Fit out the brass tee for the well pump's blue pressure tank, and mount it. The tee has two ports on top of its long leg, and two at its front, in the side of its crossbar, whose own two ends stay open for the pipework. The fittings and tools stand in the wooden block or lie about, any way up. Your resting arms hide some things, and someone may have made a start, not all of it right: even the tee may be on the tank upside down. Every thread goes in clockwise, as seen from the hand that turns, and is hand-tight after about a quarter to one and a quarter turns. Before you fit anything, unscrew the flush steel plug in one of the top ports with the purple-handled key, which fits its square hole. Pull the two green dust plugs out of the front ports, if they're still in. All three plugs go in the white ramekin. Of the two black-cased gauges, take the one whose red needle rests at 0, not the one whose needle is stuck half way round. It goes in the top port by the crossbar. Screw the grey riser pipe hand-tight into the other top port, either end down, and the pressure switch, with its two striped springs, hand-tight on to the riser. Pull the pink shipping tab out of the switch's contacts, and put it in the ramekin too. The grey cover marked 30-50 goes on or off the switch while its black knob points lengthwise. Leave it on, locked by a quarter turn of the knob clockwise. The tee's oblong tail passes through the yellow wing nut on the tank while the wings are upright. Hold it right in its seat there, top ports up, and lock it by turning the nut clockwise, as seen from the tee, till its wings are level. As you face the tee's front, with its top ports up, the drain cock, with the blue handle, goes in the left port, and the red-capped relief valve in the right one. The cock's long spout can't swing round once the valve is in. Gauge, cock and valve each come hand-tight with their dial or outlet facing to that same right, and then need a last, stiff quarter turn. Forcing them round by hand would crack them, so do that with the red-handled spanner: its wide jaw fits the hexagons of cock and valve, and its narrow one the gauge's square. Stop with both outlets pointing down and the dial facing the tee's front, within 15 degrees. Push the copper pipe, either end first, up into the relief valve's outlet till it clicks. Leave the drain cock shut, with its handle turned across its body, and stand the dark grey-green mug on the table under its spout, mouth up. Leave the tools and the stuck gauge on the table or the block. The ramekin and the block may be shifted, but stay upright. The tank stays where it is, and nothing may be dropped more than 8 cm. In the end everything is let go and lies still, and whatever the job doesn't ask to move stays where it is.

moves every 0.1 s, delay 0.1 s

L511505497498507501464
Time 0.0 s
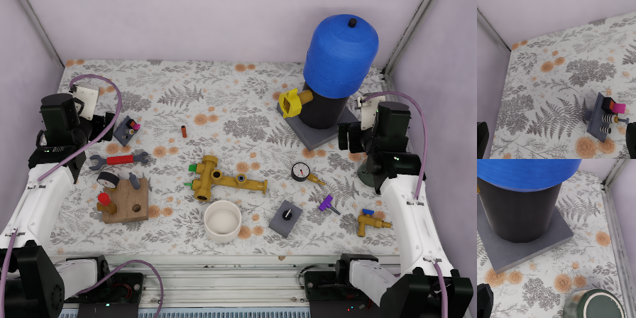C560 R584680381514557581597474502093 L410682389487550586596528499094

L522510495495513501464
L532515491493520502476
L539517488492524502500
L545518486492527502500
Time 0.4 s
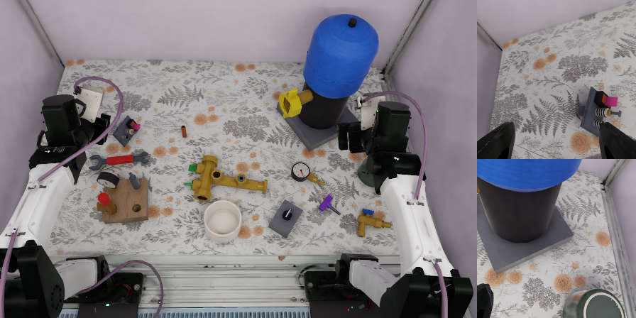C560 R584680381514557581597474502093 L414684388493553584595528490058

L547518485492528502500
L548516484493528501500
L547516484493528501500
L547517483493529501500
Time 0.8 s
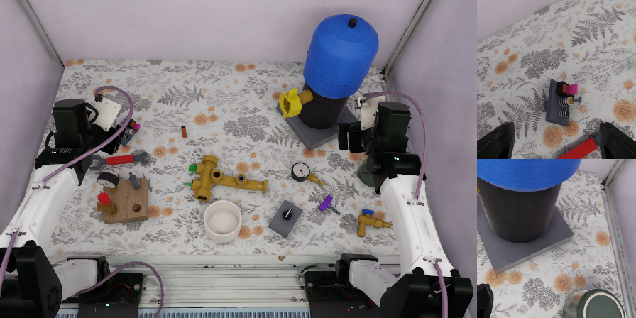C560 R584680381514557581597474502093 L425689385511560580590528466058

L547518483492529501500
L547521483491529501500
L547521483491529501500
L547518483491529501500
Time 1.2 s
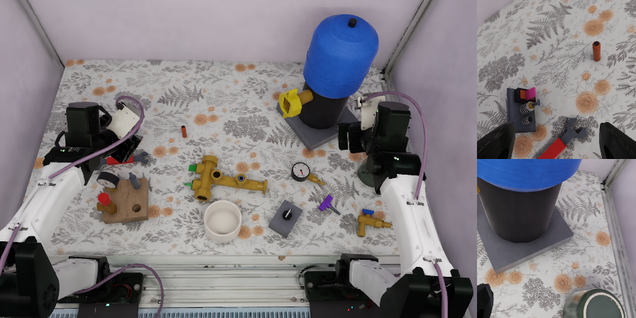C560 R584680381514557581597474502093 L437695381529566570579526444058

L547513484493529501500
L546509485493529500500
L546506487495529500500
L545505487495528499500
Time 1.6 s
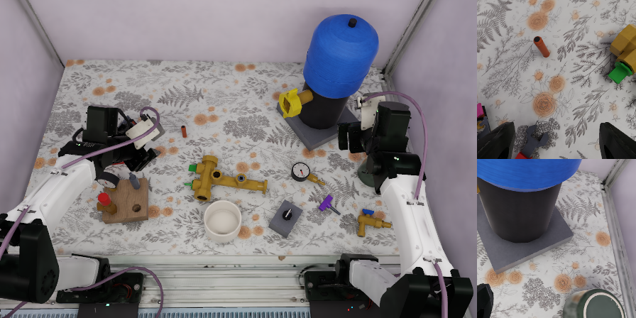C560 R584680381514557581597474502093 L449703377542573554562520424058

L546506486494529499500
L546506485493529499500
L545506485493529499500
L545506484493528498500
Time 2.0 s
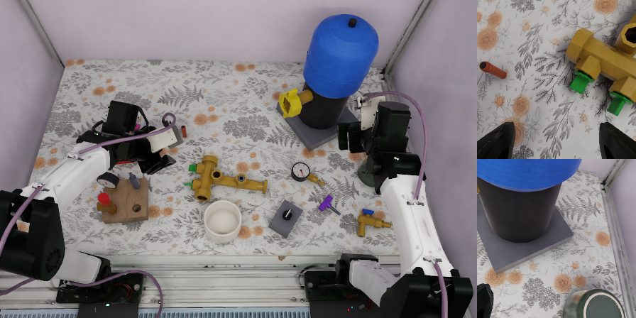C560 R584680381514557581597474502093 L461708374552577536541515410058

L544506483492528498500
L544506484492527498500
L542505485493525498500
L532501487494519497500
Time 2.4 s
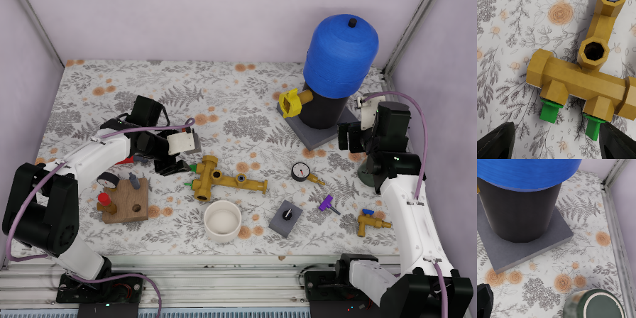C560 R584680381514557581597474502093 L473713372557580517518508402058

L527500487494517497500
L524498489495515497500
L524497490495515496500
L523498489495514496500
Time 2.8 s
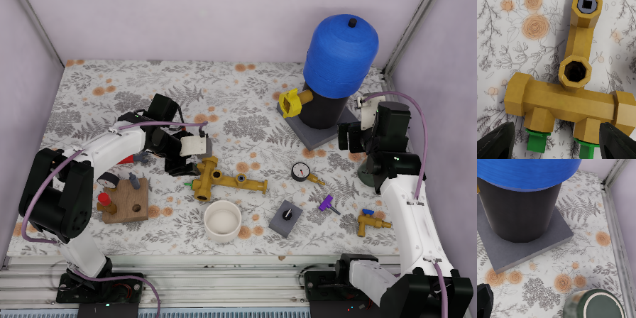C560 R584680381514557581597474502093 L480715370558581506504505400058

L517496489495510496500
L515495491496509496500
L515494491496508496500
L517494492496509496500
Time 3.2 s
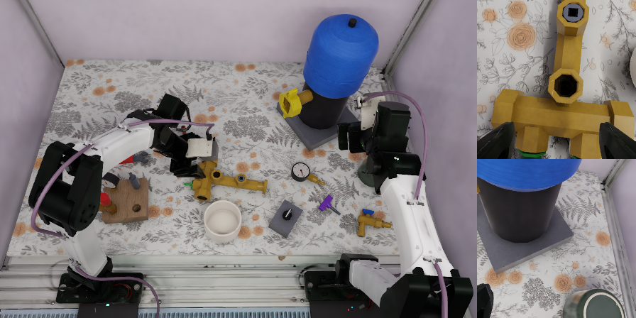C560 R584680381514557581597474502093 L484717369558582500496502400058

L517495492496509496500
L517496491495509497500
L514495491496507497500
L511493492496506496500
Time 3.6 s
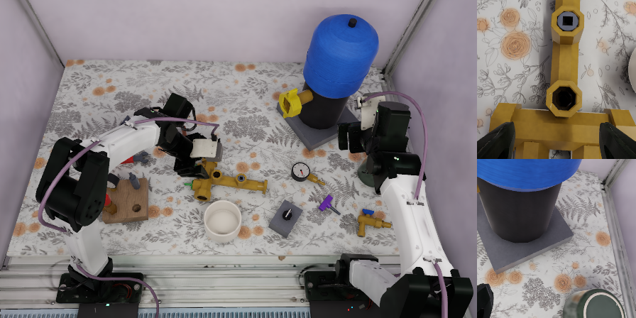C560 R584680381514557581597474502093 L486718369557582496491501400058

L508492492496504496500
L507492493496503496500
L507492494496503496500
L507492494497503496500
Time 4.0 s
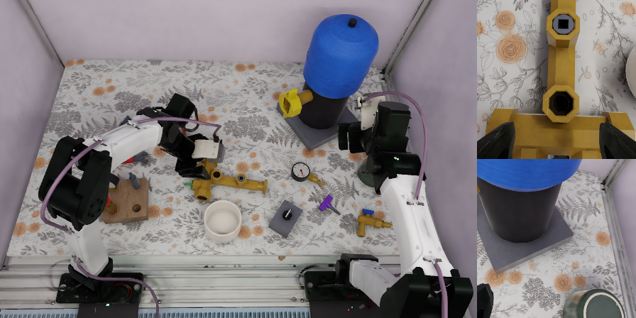C560 R584680381514557581597474502093 L487718368557582494489501401058

L507493495497503496500
L505495496498502498500
L503498497
L501500498
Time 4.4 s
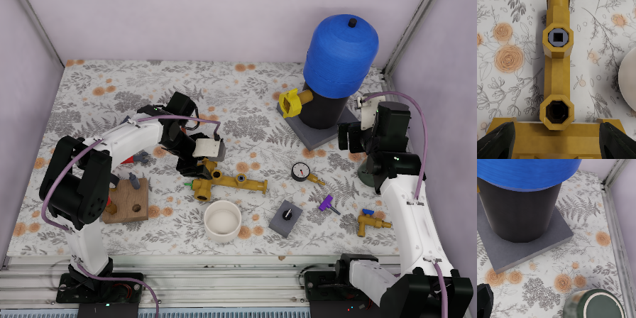C560 R584680381514557581597474502093 L489716368560580491487499401058

hold
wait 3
L503503504502500499500
L506506507504500498500
L510511507504500498500
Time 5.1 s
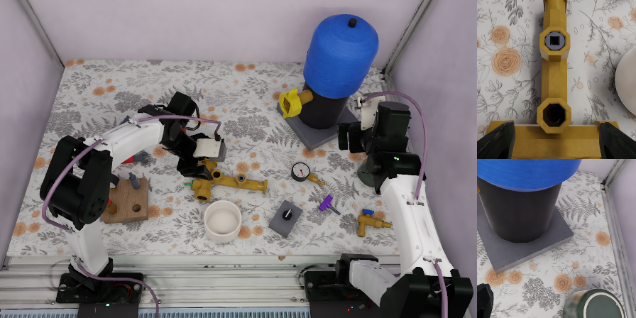C560 R584680381514557581597474502093 L489716367560579491487498401058

L513516505504500498500
L514520501
L514524499
L514526497
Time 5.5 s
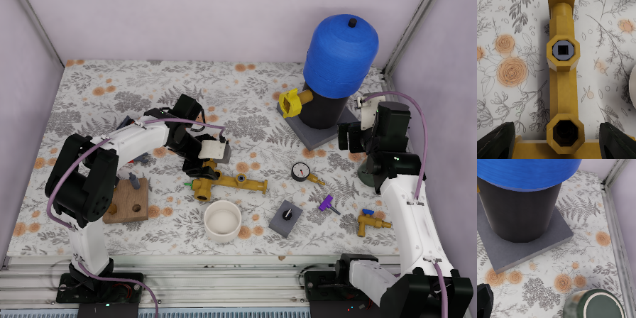C560 R584680381514557581597474502093 L493719368561578492484503401058

L513526497
L508520499499497501500
L507518500500497501500
L506517502500497501500
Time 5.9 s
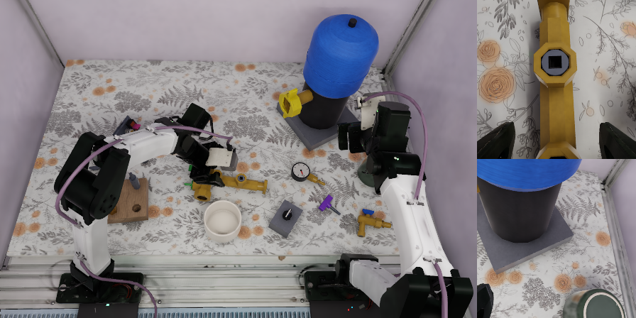C560 R584680381514557581597474502093 L498725366562578491483501401058

L506516501500497501500
L504515500500497502500
L502514499500497502500
L501513499500497502500
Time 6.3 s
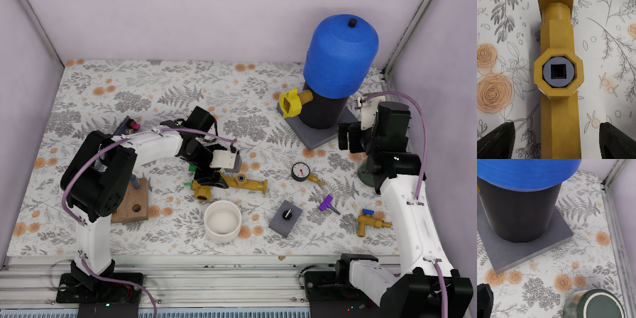C560 R584680381514557581597474502093 L500728366562578490483501401058

L501515499500497503500
L500515499499497503500
L499515499499497503500
L498514499499497503500
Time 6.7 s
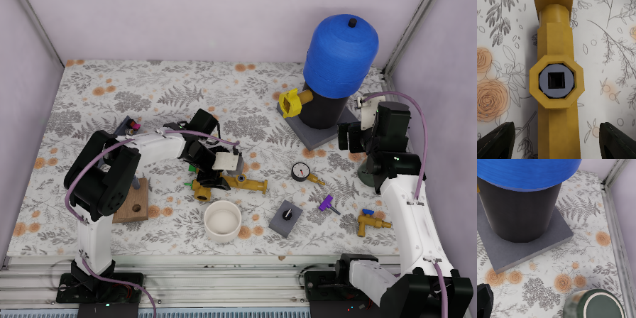C560 R584680381514557581597474502093 L502729366562578490483501402058

L498512500500497503500
L497510500500497503500
L497509500500497503500
L496508500500497503500
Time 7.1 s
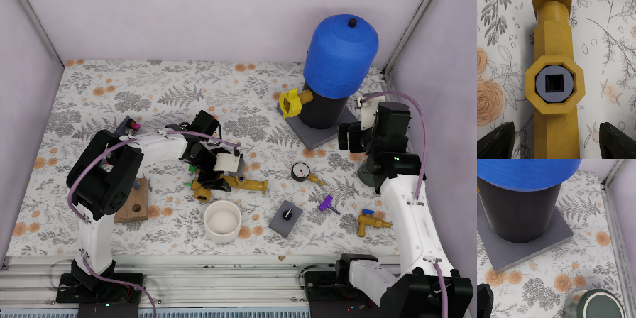C560 R584680381514557581597474502093 L502731365562578489483500402058

L496508501501497503500
L496508501501497503500
L496508501501497503500
L496506501500498502500
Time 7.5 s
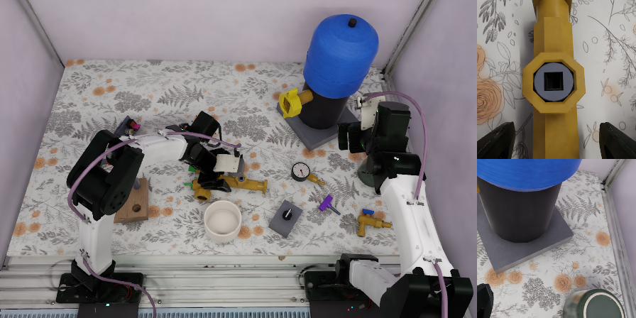C560 R584680381514557581597474502093 L502732365561578490484500401058

L498503501501498501460
L499500501501499500460
L499500501500500500460
L499499500500500500473
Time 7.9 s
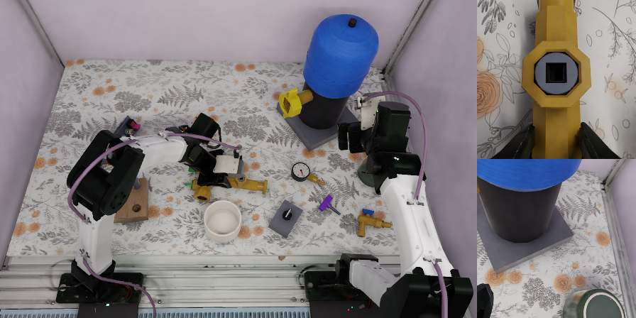C560 R584680381514557581597474502093 L501733366560579491486500401028

L499499500500500500473
L499499500500500500473
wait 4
R492501490493496502460 L498495499498498501490
R483502480486492503460 L497490499497496502490
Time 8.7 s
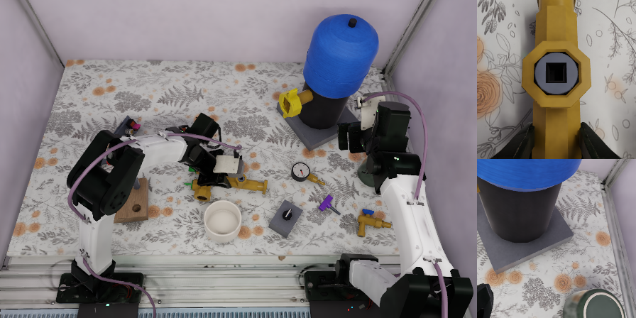C560 R584680381514558580597474502087 L501733366560579491486500401028

R473492479483488505460 L498481505497491503490
R465477484484484506460 L499471511497486503490
R458474498486483506460 L500462519497481503490
R456479507486483506467 L503454527500478502490
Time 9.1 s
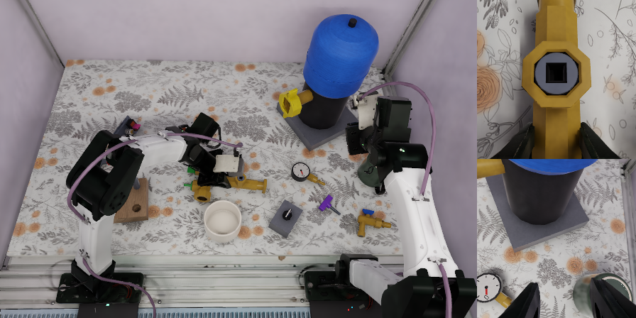C560 R578677377505568573597479513024 L501732365559580491491496400028

R462488508488486505485 L505454529503480501490
R464493513488488504500 L508449531505480498490
R465494516490489504500 L510444532506480496490
R464492520491489504500 L512441532507481495490
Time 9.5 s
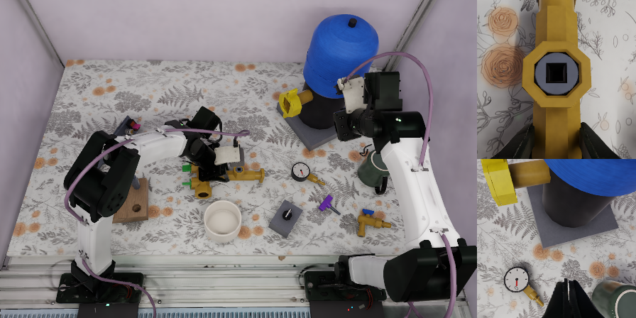C560 R567674382493577564595485528000 L499730370553585498510491401028

R464494525492489504500 L514437534508480494490
R465496526492490504500 L514436534508480494490
R466496527493491504500 L514437532508481494490
R465498529494492504500 L517435531509483493490
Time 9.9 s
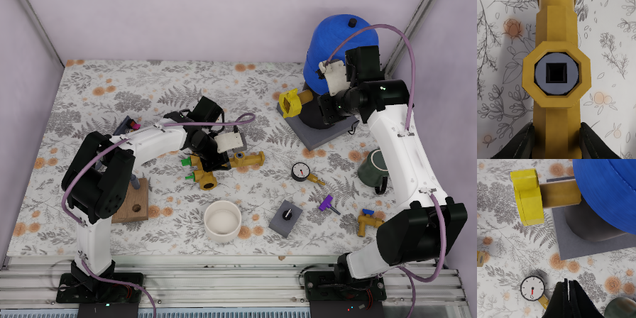C560 R558674391486582556592489538000 L499723377550586508529492405028

R466500529494492504500 L519434531510485492490
R467499529494492503500 L520434530510487491490
R469500528495493503500 L520438529510488492490
R472501524495494503500 L519445526509490492490
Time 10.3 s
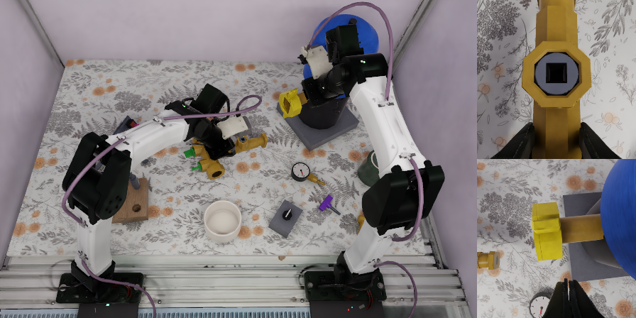C560 R549675402482585550589493545000 L502714383549586518542495409028

R475501518496494503500 L517454522508491493490
R478499514496495503500 L516462518507493494490
R483497508497496503500 L514469515506495495490
R484497506498496503500 L514472515506496495490
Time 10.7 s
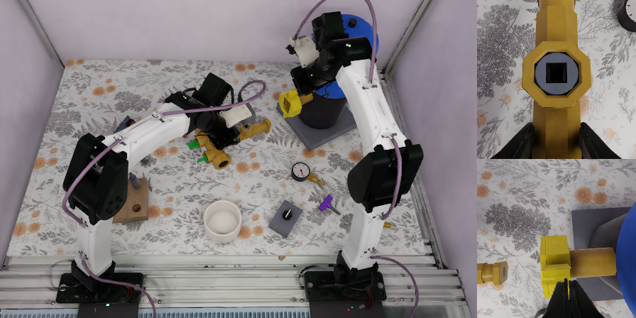C560 R544677411479586546588496548000 L504706387548584524549497413028

R486498503498496502500 L515473515506497495490
R486498504498496502500 L515473515507498494490
R486498504499497502500 L516472515507499494490
R486499504499497502500 L516472515508499494490
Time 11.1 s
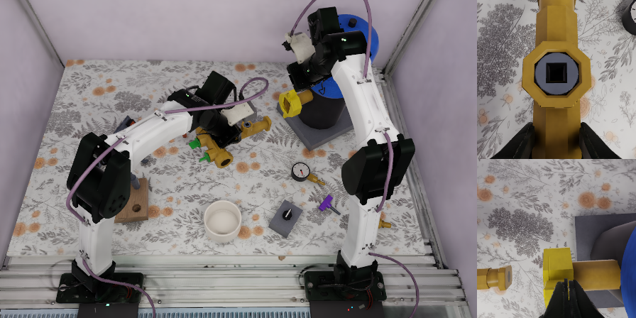C560 R542678413478587544587497549000 L504706388547585524551496414028

R487498503499497502500 L517471515508499493490
R487497505499497502500 L517471515508499493490
R488496503499497502500 L516471514508500493490
R490497499499497502500 L516471514508500493490
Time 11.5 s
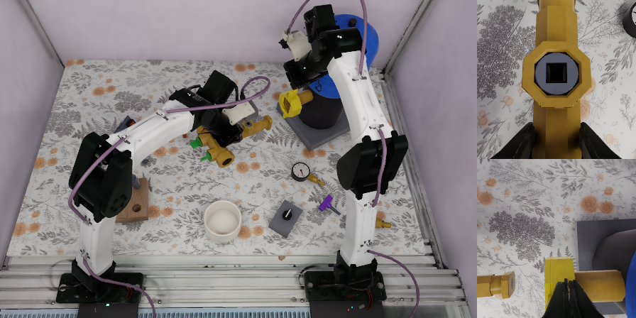C560 R540679416477587544587498550000 L505706389546585525552496415028

R492497496499497502500 L514472513508500494490
R492496495499498502500 L514472512508500494490
R492496496500498502500 L514472512508500494490
R493496496 L514472512508500493490
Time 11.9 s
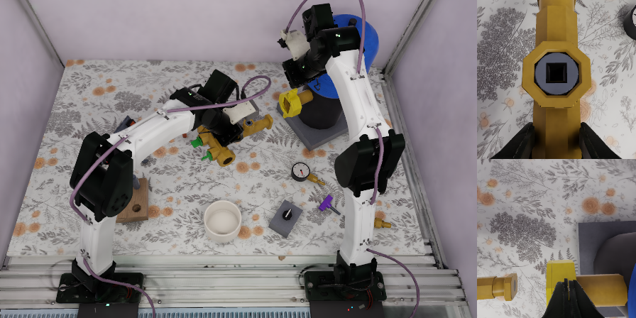C560 R539679416477587543586498550000 L505706389546585525552497415028

R493495497 L512474512507500494490
R495495498 L509482509505500495490
R497496498 L505489506504500496490
R499496499 L503495503502500498490
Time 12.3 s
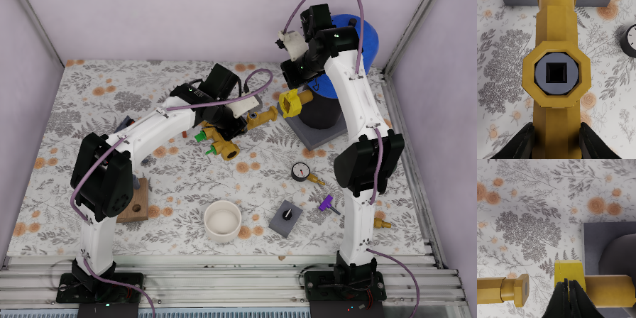C560 R538679415475587542586500552000 L508700392550582529552499415028

R500496500 L501498501
R501496500
R501496500
R501496500
R501496500
R501497500
R500497500
R501497500
R501497500
R500497500
R500497500 L502500500
R500497500 L504501500
R501498501 L506500501500501500490
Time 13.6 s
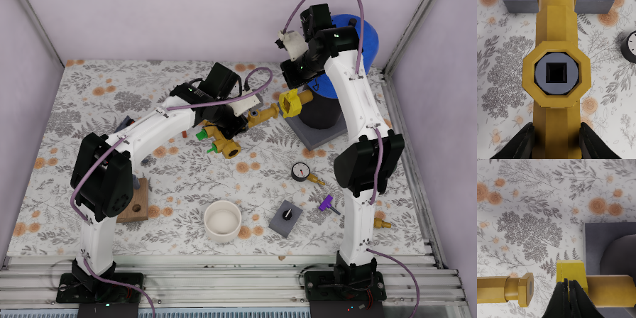C560 R537679415475587542585500552000 L509699392551581531552500415028

R501499501 L509500503
L508500503
L509502504
L507505504
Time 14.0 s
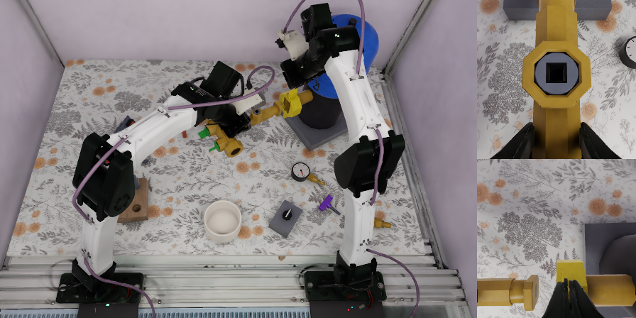C560 R537678415475587542585500552000 L510698393552580531551500414028

L508505505
L507505504
L504505501
L502505499
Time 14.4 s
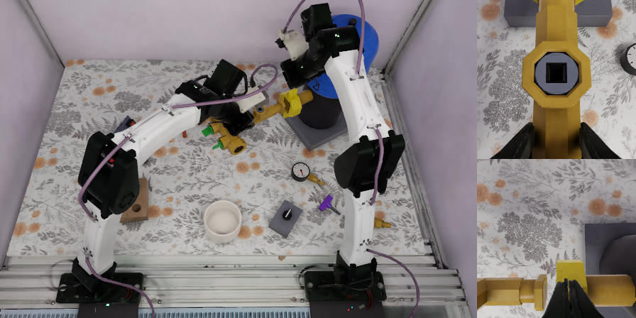C560 R537678415475587542585500552000 L513698395552579532551501414028

L500505499
L500506499
L500506499
L500506500
